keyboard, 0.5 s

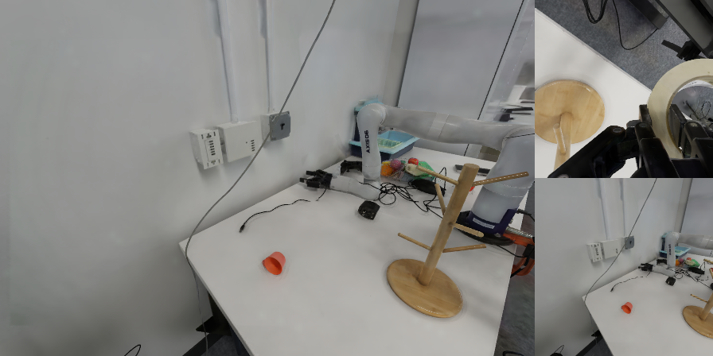R 490 294 239, -18 97 -19, -17 -22 -96, 22. Camera 530, -2 46 89, 100 5 0

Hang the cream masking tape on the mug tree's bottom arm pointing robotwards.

> d18 f24 w55 k3 e6 j6 x22
